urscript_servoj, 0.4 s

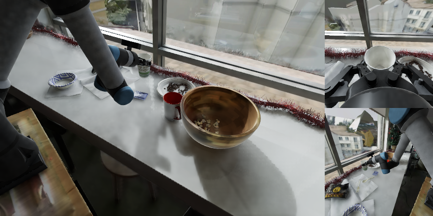R joints -185 -47 121 -221 -69 -13, 664 164 136, 81 29 -50, 33 -94 -1, 79. Camera 137 -539 587, 52 53 -67, 73 -68 2
servoj([-3.2346, -0.8118, 2.1093, -3.8648, -1.1973, -0.2249])
rq_move(19)

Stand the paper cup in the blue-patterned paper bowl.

servoj([-3.2280, -0.9084, 2.3284, -3.9393, -1.0228, -0.3533])
